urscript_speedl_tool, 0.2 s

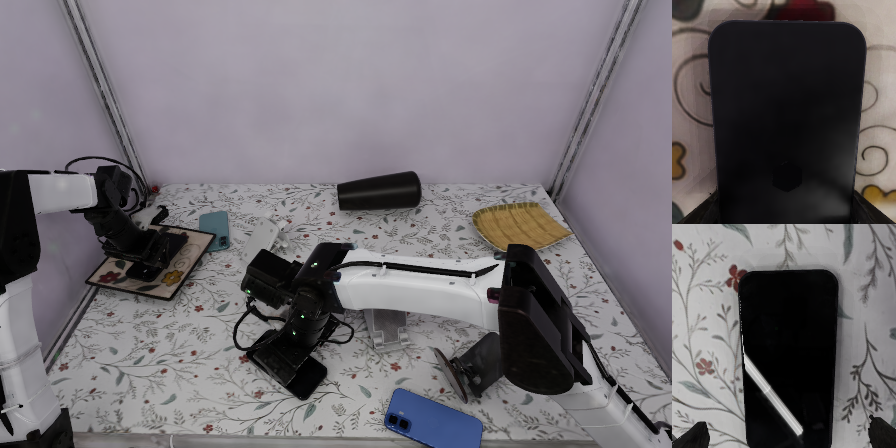R -81 610 376, -24 96 15, 60 3 80, 94. L -424 634 627, 11 96 25, 96 -3 -28, 72. Camera 668, -1 65 76, 100 1 0

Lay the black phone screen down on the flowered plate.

speedl(in_tool([-0.003, 0.000, -0.001, -0.02, 0.00, -0.01]), a=5) # right
rq_move(1) # right
speedl(in_tool([0.003, -0.001, 0.000, 0.02, 0.03, 0.01]), a=5) # left
rq_move(173) # left
